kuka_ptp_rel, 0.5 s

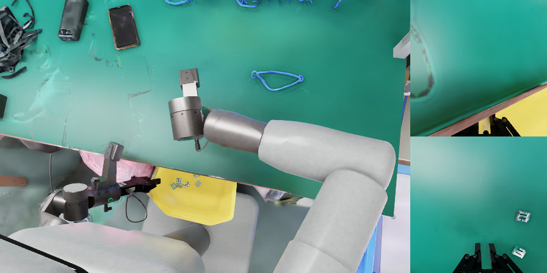R joints 75 22 -105 -98 144 24 -67, 354 -18 34, 13 5 -99, 31 -95 -1, 12. L joints 45 12 3 -111 -21 40 -22, 194 118 -91, 39 -56 -73, -16 -82 55, 14. Camera 175 -166 873, 19 16 -97, 21 -97 -12

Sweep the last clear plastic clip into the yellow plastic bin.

R: PTP_REL {A1 -2.71, A2 -2.60, A3 5.58, A4 21.65, A5 -1.18, A6 16.93, A7 5.19}
R: GRIP(12.9)
L: GRIP(0.0)
